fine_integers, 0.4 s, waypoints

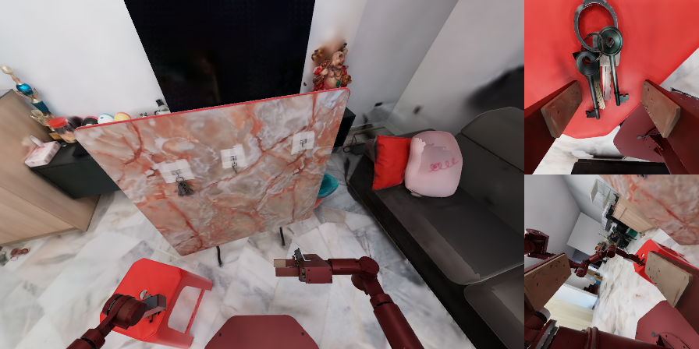R 372 -55 361, 0 100 -1, 50 -1 -87, 74. L 287 455 11, 0 0 -100, 36 -93 0, 59. Base. Camera 226 0 975, 66 -1 -76, -1 -100 0
37193,-5490,36111,-15383,-4150,-4077,7400,28688,45465,1102,30832,5800,-4,5898,0,0,0

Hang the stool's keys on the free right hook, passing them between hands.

37175,-5498,36102,-15376,-4155,-4063,7400,28688,45465,1102,30838,5804,-12,2339,-10,3,0
